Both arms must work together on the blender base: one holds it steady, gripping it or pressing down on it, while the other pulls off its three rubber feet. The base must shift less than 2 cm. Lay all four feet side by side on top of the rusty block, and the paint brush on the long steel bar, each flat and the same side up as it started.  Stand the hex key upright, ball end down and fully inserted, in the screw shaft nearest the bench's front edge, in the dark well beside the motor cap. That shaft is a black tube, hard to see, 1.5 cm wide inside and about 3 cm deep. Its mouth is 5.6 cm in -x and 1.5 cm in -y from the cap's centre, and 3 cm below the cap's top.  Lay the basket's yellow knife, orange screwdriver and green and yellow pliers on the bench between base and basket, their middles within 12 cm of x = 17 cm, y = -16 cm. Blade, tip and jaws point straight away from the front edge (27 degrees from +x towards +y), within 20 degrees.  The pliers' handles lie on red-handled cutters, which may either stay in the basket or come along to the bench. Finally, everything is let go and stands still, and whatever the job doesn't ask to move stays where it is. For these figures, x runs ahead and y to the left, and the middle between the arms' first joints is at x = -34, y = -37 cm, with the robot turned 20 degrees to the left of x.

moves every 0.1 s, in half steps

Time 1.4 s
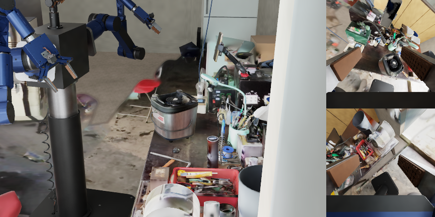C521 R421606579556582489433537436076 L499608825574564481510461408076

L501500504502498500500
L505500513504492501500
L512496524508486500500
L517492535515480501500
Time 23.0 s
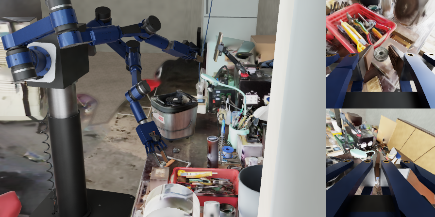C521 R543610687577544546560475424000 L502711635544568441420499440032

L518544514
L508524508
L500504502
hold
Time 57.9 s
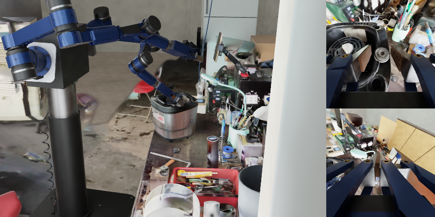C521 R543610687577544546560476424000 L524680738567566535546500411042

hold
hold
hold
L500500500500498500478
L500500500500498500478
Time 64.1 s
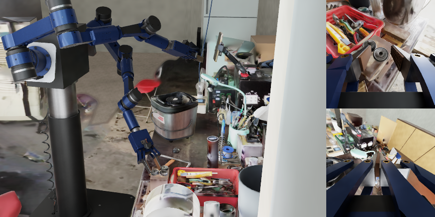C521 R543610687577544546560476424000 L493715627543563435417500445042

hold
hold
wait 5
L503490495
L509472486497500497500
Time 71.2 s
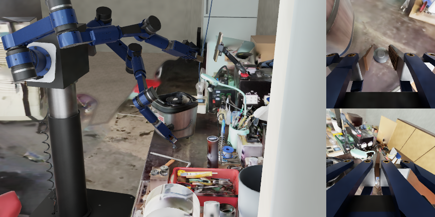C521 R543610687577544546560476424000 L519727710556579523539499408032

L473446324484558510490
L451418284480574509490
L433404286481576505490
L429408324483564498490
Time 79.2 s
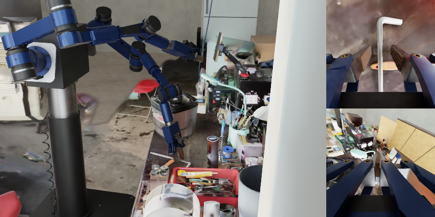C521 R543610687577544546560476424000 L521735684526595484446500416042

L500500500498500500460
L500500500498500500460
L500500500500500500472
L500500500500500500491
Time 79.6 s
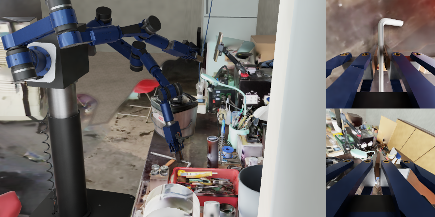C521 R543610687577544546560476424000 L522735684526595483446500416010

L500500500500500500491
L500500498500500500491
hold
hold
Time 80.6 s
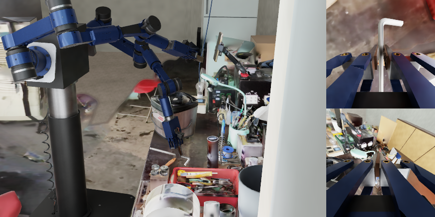C521 R543610687577544546560476424000 L521728684525595483446500416010

L504494499
hold
hold
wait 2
L500500498498500499491
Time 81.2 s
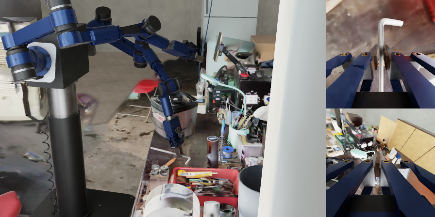C521 R543610687577544546560476424000 L521728684526595483446500416010

L502500491492500500491
L505498485486500501491
L508494480478500501491
L506488474472498503491
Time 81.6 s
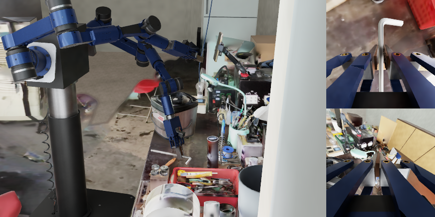C521 R543610687577544546560476424000 L522726679525592470446488417010

L504482474466496504491
L496470474460498503491
L491456481458496506491
L487440487455494509491
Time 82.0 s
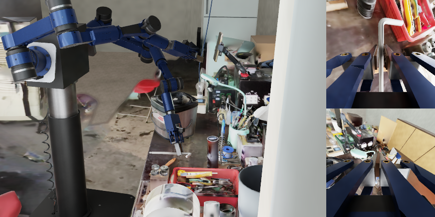C521 R543610687577544546560476424000 L521717672523579443449460424010

L480424494453494509491
L475410506451492512491
L469394516449490512491
L465384527450490514491
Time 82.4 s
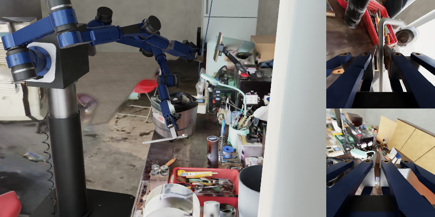C521 R543610687577544546560476424000 L515695673521553418458429443010

L465374535452490513491
L465370545454490513491
L464372550456490515491
L467378551460490514491
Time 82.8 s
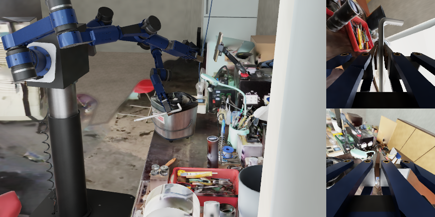C521 R543610687577544546560476424000 L507667681524524406469410469010

L471388552464492513491
L475400549470494511491
L479418542475494508491
L483440531481496507491
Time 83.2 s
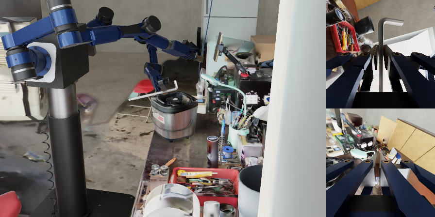C521 R543610687577544546560476424000 L503648690528506404477404487010

L488466517491498504491
L494486508
L497496503
L496498501
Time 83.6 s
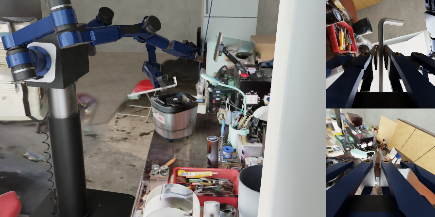C521 R543610687577544546560476424000 L502644692529503404478403490010

L494496499
L494496499
L496496501
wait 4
L508496506499498496491
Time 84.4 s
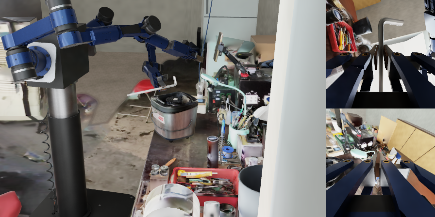C521 R543610687577544546560476424000 L502644692529503404479403491010

L530488524496494484491
L553478549496492466491
L567468573497490451491
L569462593494488442491
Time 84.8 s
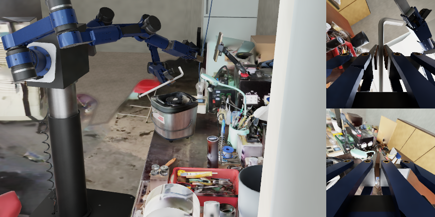C521 R543610687577544546560476424000 L514637705534489407451413493010

L557460610497490435491
L533466620502494430491
L507472626503498427491
L485482627507502433491
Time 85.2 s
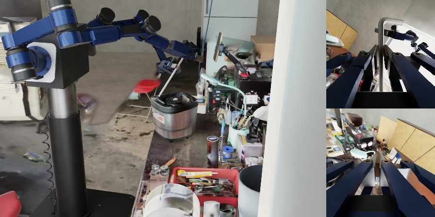C521 R543610687577544546560476424000 L518629731525471407413451492010

L466494623508508438491
L452504616509512444491
L447512605511512452491
L449516588510512463491
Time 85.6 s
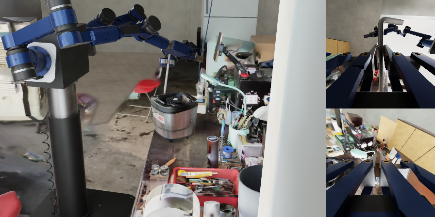C521 R543610687577544546560476424000 L507630755504471404400490499010

L460516567509510475491
L477510540505506486491
L494502516
hold
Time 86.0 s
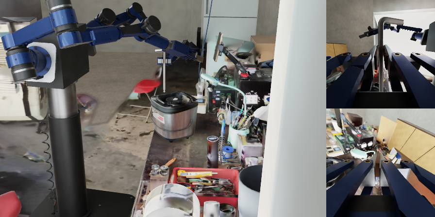C521 R543610687577544546560476424000 L502631762498474403400500502010

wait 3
R496514511499500504500
R484550539497500515500
R466590572494498528500
R439622597490494537500
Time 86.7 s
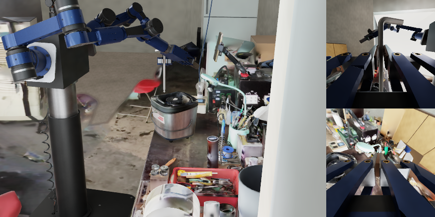C521 R538624698569557545564483425000 L502631762498474403400500502010

R412636613487492542500
R391634614488492544500
R385618603489490540500
R400592581489490531500
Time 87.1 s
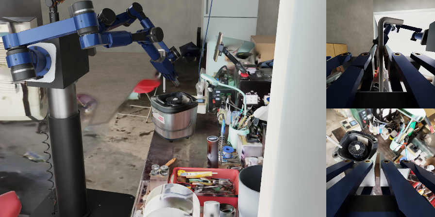C521 R516651719545579542571497430000 L502631762498474403400500502010

R433554549494494520500
R472518521497498507500
R497502503
hold
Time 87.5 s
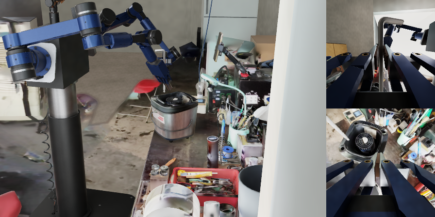C521 R509656724539582541573500431000 L502631762498474403400500502010

hold
hold
L500522498
L496564499
L494570499
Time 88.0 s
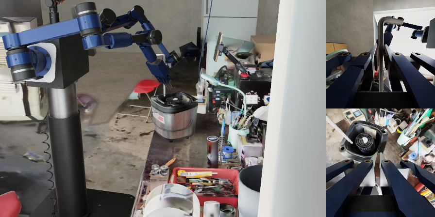C521 R509656724539582541573500431000 L502639763498474403400500502010

L496536499
L498508499
hold
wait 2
L500506500
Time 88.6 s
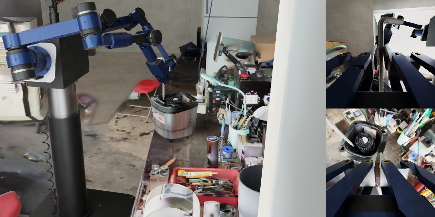C521 R509656724539582541573500431000 L502642762498474403400500502010

L500516500
L498516500
L498508500
hold
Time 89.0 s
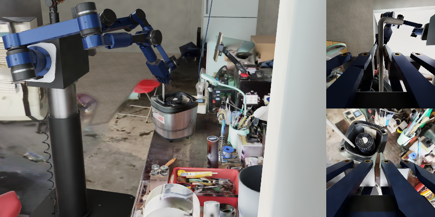C521 R509656724539582541573500431000 L501645762498474403400500502010

hold
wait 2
L501502498
L501506498
L500506498
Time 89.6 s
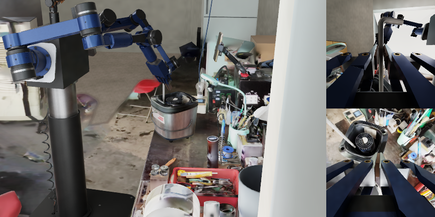C521 R509656724539582541573500431000 L502645762498474403400500502010

hold
hold
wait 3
L500512500
L502534500
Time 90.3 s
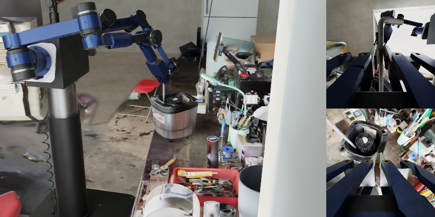C521 R509656724539582541573500431000 L502647762498474403400500502010

L500538500
L498518499
hold
hold
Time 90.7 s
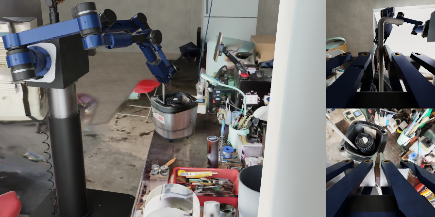C521 R509656724539582541573500431000 L501651762498474403400500502010

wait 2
L500510500
L500528500
L500532500
L500516500
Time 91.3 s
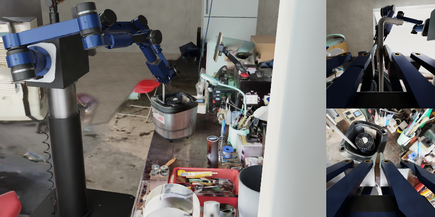C521 R509656724539582541573500431000 L502655762498474404400500502010

hold
hold
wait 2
R500500500500500500540 L500500500500500500540
R500500500500500500540 L500500500500500500540
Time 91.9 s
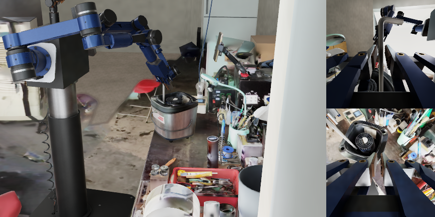C521 R509656724539582541573500431018 L502655762498474404400500502026

R500500500500500502540 L500500500500500500540
R500500500500500502525 L500500500500500500539
R500500500500500500512 L500500500500500500525
R500500500500500500505 L500500500500500500513
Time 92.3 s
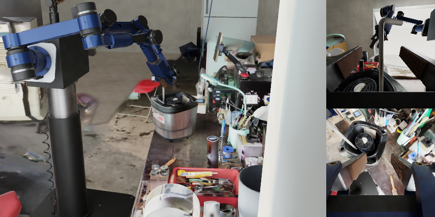C521 R510656723539582541573500431052 L502655762498474404400500502074

hold
hold
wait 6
L501504514
L509518553
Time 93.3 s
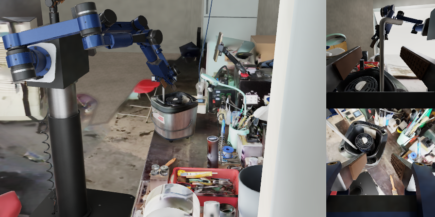C521 R510656723539582541573500431052 L502657765498474404400500502074

L510530594
L504534612
L498528603
L496518569
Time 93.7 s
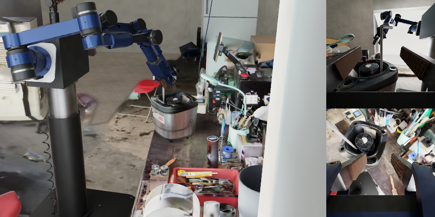C521 R510656723539582541573500431052 L503662787498474403400500502074

L498510525
L499504504
hold
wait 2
R504516489500498500500
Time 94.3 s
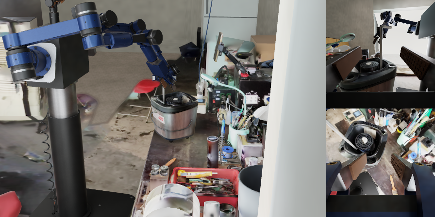C521 R510656723539582541573500432052 L502663789498474403400500502074

R513556458497494503500
R517608418491492506500
R513654382488490509500
R499688356486488511500
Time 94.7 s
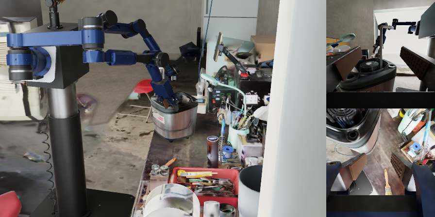C521 R512682704531587538579498439052 L502663789498474403400500502074

R477702341485488514500
R452700339483486514500
R436678353485488514500
R437638383491490512500
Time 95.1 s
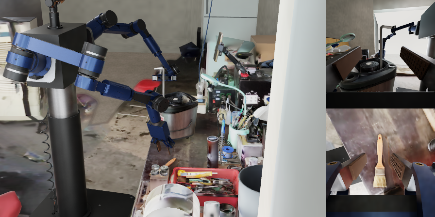C521 R502721672519593531586500448052 L502663789498474403400500502074

R457582430494494508500
R481530474
R499504494
hold
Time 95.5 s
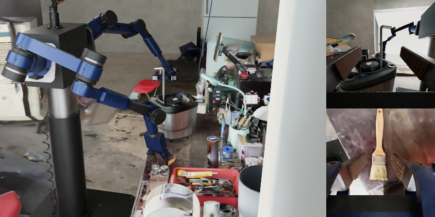C521 R499729665517594529586500449052 L502663789498474403400500502074

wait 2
R500516502
R501544504500502500500
R497550505
R495526503
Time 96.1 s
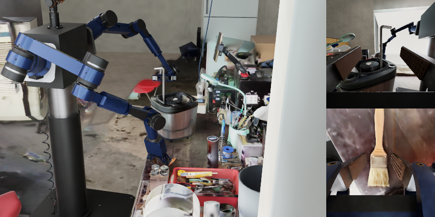C521 R499735666517594529586500448052 L502663789498474403400500502074

R498506500
hold
hold
hold
R500500500500502500472
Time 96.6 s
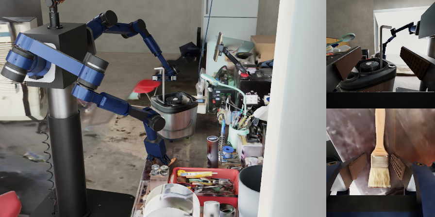C521 R499736666517594529586500448047 L502663789498474403400500502074

R500500500500502500472
R500500500500500500482
R500500500500500500487
R500500500500500500487
R500500500500500500487
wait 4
R500484500
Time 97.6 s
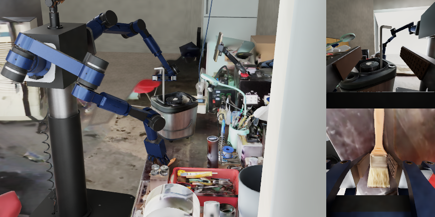C521 R499736666517594529585500448038 L502663789498474403400500502074

R500454500
R502450500
R503476497
R502496500
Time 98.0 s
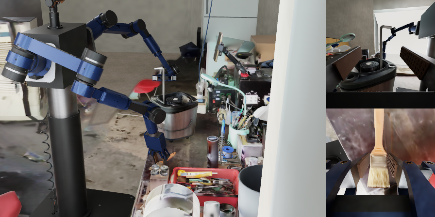C521 R499729666518594529586500448038 L502663789498474403400500502074

hold
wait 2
R496488501
R491458504498502500490
R483424506494502499490
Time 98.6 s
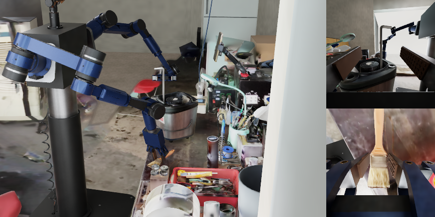C521 R496722667517595528585500447038 L502663789498474403400500502074

R474398504491502496490
R472386496488504495490
R470388487488506491490
R473400482487508489490
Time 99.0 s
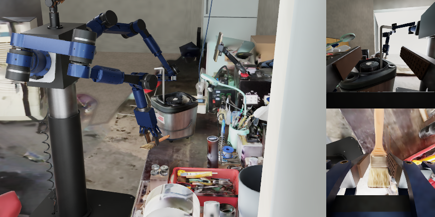C521 R489700665522596518582492443038 L502663789498474403400500502074

R479422480489506490490
R489452488494502491490
R499480494
R501496498
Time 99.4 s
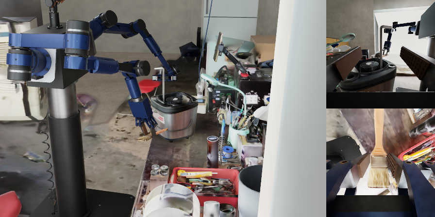C521 R487691663527595513581486442038 L502663789498474403400500502074

hold
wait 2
R506502484502508501490
R520508438505528503490
R533518377507552503490
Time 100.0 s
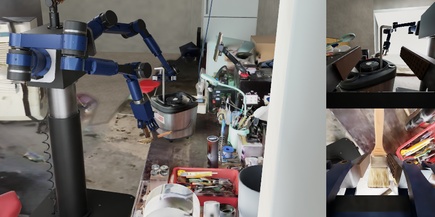C521 R490692653528595511570488430038 L502663789498474403400500502074

R535524327509568502490
R525526295509576502490
R510524284506578501490
R493522296504572499490
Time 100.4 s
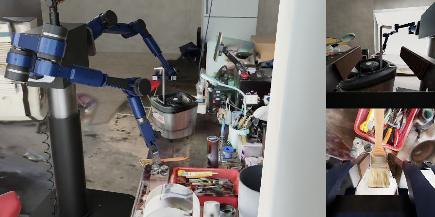C521 R494697611531595500521494402038 L502663789498474403400500502074

R484514335502556500490
R484508397500532500490
R493502461500512500490
R499500494
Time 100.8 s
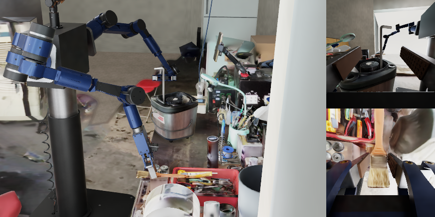C521 R492699592530595494500494400038 L502663789498474403400500502074

hold
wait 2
R511526493501506498490
R531584474507518494490
R532628464509526496490
